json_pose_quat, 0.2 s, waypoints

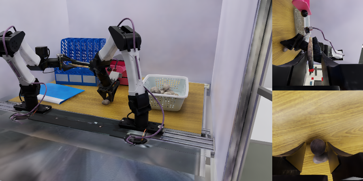R 225 -39 21, 47 -11 -88, -25 -97 -1, 51. L 248 187 207, 58 -82 -3, 2 -2 100, 32. Camera -763 -522 493, 89 28 -36, 31 -95 0
{"right": {"position": [0.225, -0.039, 0.021], "rotation": [0.028, 0.961, -0.121, 0.247], "gripper": 0.051}, "left": {"position": [0.248, 0.187, 0.207], "rotation": [0.666, 0.681, 0.220, 0.208], "gripper": 0.032}}

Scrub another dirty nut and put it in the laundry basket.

{"right": {"position": [0.225, -0.044, 0.017], "rotation": [0.033, 0.964, -0.117, 0.235]}, "left": {"rotation": [0.668, 0.682, 0.218, 0.206], "gripper": 0.000}}
